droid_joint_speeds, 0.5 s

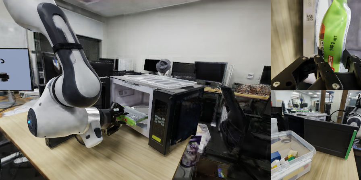R joints -6 22 -23 -143 152 117 -71, 560 -227 101, 96 -6 -28, 28 -4 96, 37. Camera 141 -573 363, 79 56 -23, 59 -81 6

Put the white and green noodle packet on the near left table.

[-0.02, -0.61, -0.17, -0.20, -0.70, 0.34, 0.20, 0.58]
